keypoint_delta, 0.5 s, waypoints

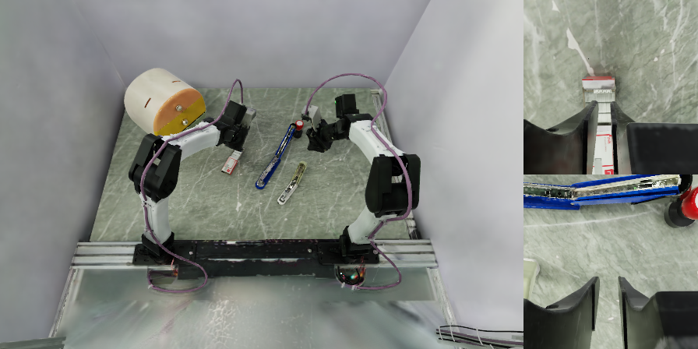R 185 825 552, -62 72 30, 43 0 90, 19. L -77 884 587, 24 83 50, 90 0 -44, 11. Camera 936, 1 89 46, 100 -1 0

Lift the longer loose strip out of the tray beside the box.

R499501499504501506500500498 L504502503495498505503498501
